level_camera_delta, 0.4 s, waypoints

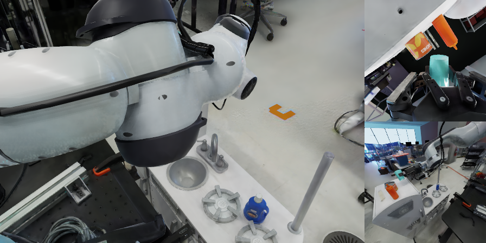R -41 451 890, -63 -1 78, -62 -61 -50, 44. Camera 924, 0 67 74, 100 0 0

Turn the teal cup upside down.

R496499494426498590460
